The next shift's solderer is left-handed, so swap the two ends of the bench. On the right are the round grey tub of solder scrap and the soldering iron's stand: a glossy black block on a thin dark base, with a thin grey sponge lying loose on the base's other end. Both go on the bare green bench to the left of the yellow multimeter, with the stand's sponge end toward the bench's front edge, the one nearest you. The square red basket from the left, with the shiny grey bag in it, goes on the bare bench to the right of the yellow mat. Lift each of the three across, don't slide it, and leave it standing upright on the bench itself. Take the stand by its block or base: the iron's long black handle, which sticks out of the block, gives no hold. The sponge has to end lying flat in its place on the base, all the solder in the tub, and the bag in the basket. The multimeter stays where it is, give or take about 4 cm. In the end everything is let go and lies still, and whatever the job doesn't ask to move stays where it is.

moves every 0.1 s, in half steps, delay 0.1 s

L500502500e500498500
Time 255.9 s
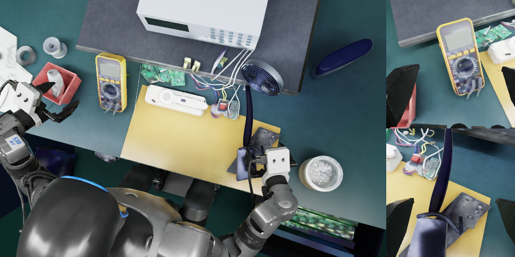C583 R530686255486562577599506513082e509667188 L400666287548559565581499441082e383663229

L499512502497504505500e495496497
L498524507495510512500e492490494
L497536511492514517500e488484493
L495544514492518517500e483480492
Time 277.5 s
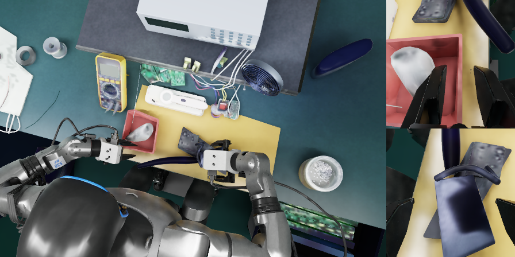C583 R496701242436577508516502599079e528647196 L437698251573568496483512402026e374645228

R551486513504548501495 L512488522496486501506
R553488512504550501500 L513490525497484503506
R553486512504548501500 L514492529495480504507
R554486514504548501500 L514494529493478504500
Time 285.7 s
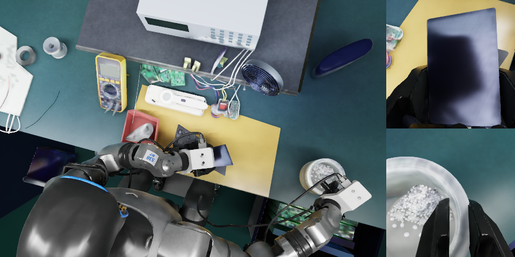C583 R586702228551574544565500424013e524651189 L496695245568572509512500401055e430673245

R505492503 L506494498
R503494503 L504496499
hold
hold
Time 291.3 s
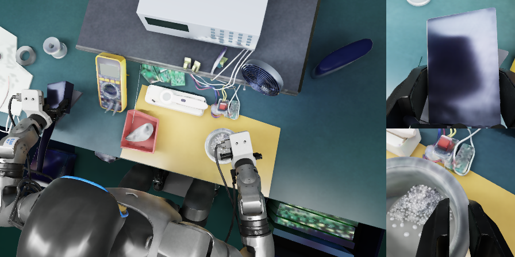C583 R509700262482572567596500526013e521655189 L374696292503571571600496500055e376652220

R430508515498468501490 L414520536498452507490
R433512512498470501490 L417522531496454507490
R438514509498474501490 L420518526496458507490
R450512506499480502490 L433510519496468509490
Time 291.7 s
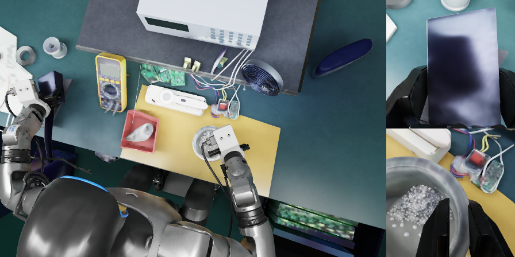C583 R500700264473572563591499541013e522657193 L367701299488571569597495522055e378656226

R461516502499484502490 L442512510496476509490
R469518502499488502490 L450512507497482511490
R474518505499492502490 L453508509499484511490
R476514504501494502490 L455500508501486512490
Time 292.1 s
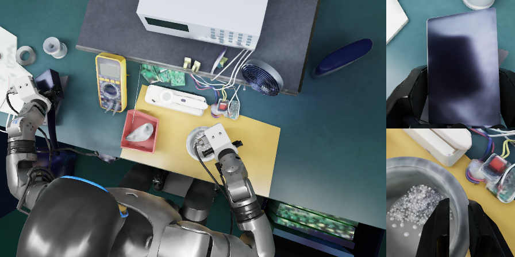C583 R495703265468573560588500547013e522658195 L363706301481573565594495533055e380658231

R480512503501494502490 L458496505501488512490
R480510503501494502490 L462494504501490510490
R481508505501494504490 L462490506501492510490
R481510505501494504490 L462490506501492510490
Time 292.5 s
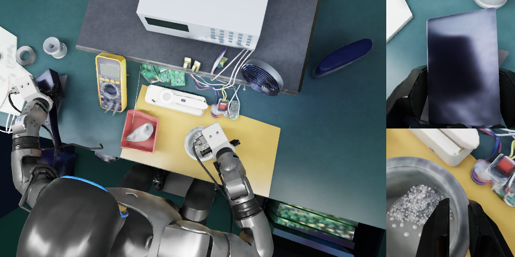C583 R494705265467574559587500549013e521659197 L361709301477574564593496537055e382660234

R481508505501494504490 L462490504501492510490
R483506505 L466488503501494510490
R484504502 L467484501503496510490
R485502504 L469480502503496510490
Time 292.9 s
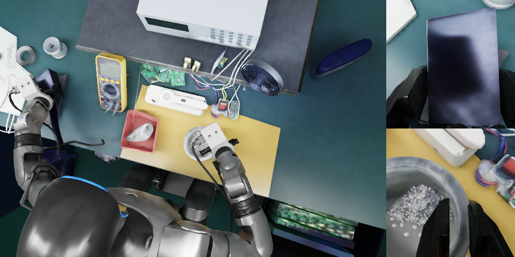C583 R493706265465574558586501551013e521659197 L360710302475574563592497540055e383660235

R487500504 L471478502503498510490
R487500504 L469480500501496510490
R487500504 L471478502501498510490
R490500503 L475484501502496508490
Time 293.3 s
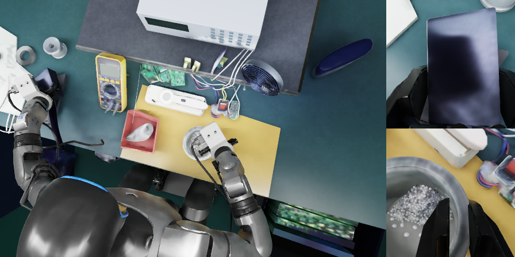C583 R492706265464573558586501551013e521659197 L358709302474573563592498540055e382660235

R494500500 L484488502502498506490
L490492501
L496496499
hold
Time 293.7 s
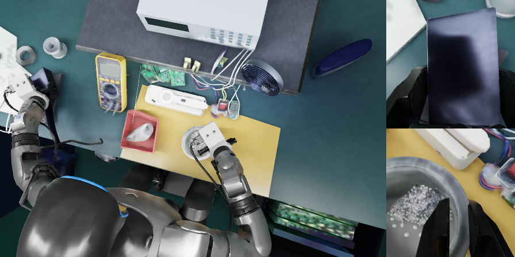C583 R491706265464573558586501551013e520660198 L357708302472572563591500540055e382659235

hold
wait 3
R500504500 L500508500
R500510500 L500514500
R502514501 L500518500
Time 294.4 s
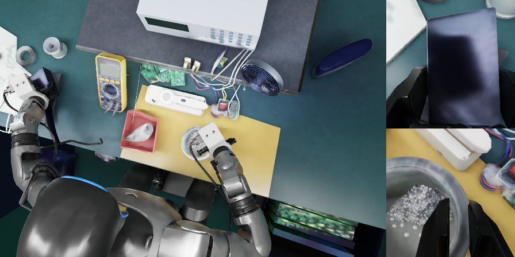C583 R491706265464573558586501552013e520660198 L356708302472572563591500541055e382659236

R502514501 L502520501
R502512501 L502520501
R501510502 L502518501
R500510500 L502516501
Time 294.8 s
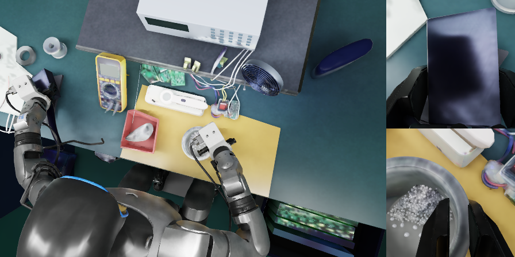C583 R491709265464573558586501551013e520661198 L356711302472572563591500541055e383660236

R501508502 L503516503
R502508499499500498525 L504512501500502500527
R503508497498502499525 L506512498500502500527
R503508495498502499518 L509512495498502499522
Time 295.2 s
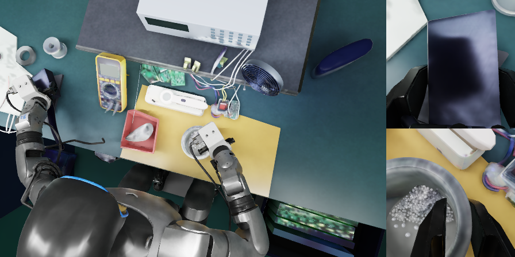C583 R491709266463572559585501552034e519661198 L355711304471570566591500541079e384661237

R503506497 L508518492495500497500
R503506495 L509520489493500496500
R503504497 L509520489493500496500
R503502497 L508516492495502497500
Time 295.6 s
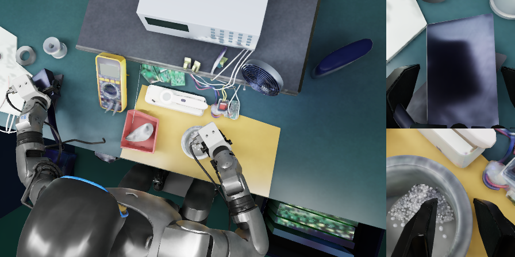C583 R491709266464572559586501551035e519661198 L356712303471571565591500541081e384661237

R501486498 L505496495
R502470499 L503480497
R494446502500498500500 L506452498
R487434504501496502500 L506428500
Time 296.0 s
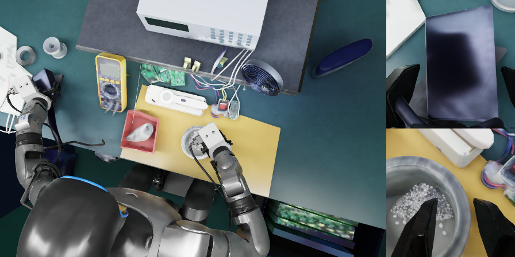C583 R491706265465573558586501551035e520660199 L356709302471572564592501540081e382660235

R460448513499484504500 L528436496499510496494
R436470517495476505500 L549456491498520494494
R422492519493470506500 L562472485499526496487
R414502511489468507500 L568476483499528496489
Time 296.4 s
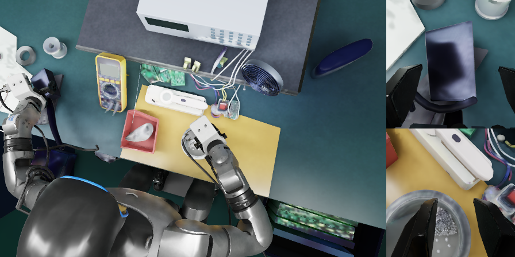C583 R482698269456572554579502561035e521660206 L362701299478573564595502531071e379656231

R428506509488472503500 L563476487501526498494
R428506511488472503495 L563476487499526498489
R427506512490470503495 L564476484499528498490
R429506513490472503500 L562480483499526496495
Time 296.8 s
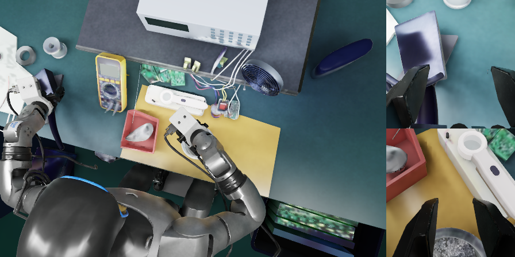C583 R468698272445572541566508575032e517662218 L373698296489574566599501515056e377655226

R431506515492472500500 L562480483499526496489
R432504517492472500500 L562480483499526498490
R438502515492474500500 L557482482498526499495
R461502511494482500500 L538486487499516498500
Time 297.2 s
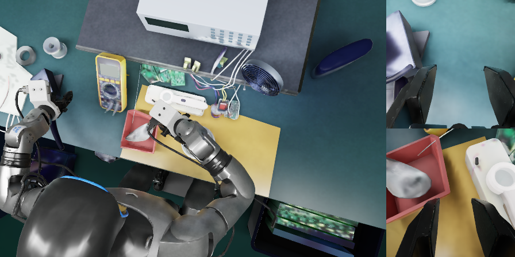C583 R455698274438574527552513584031e511662229 L383696293500575566600501498046e376653223

R468502511496486501500 L530488490499512498489
R466498511499486502500e474498526 L528490490499512498489
R462494514501486502500 L528492488498512499494
R471494514500488500500 L523492492499510498500
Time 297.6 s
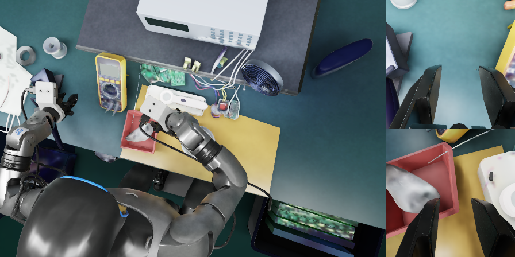C583 R449699275435574519544516588031e507661234 L388694292506576565599501490036e376652223

R479494514500492500500 L519494493499506498500
R482494511501492502500 L513494494500504500500
R482492509502492501500 L511496493499504498500
R482492509502494501500 L509496493498504499500
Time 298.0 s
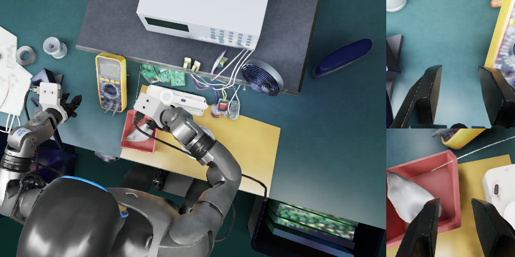C583 R446700276435575515541517590031e504660237 L391693291509576565599500485036e375651223

R480490510502494501500 L509496493498504499500
R482490509502494501500 L511496495500504500500
R486490510502494501500 L507496496
R489492507 L503498497
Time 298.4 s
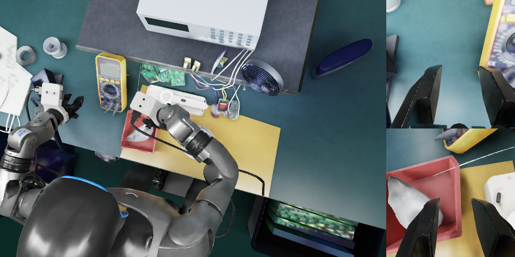C583 R444700277435575513539517591031e502659238 L393693290512576564598500482036e375651223

R493490506
R493490506
R493490506
R494490508
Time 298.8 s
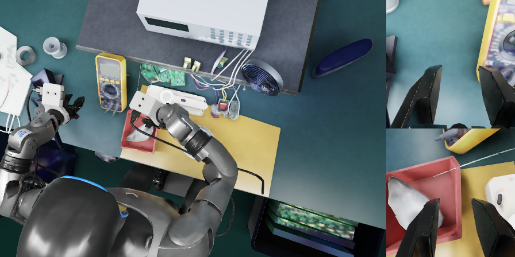C583 R444699277434574513538517591031e502659239 L393693290511576564598500482036e375651222

R495492505
R499494502
hold
hold
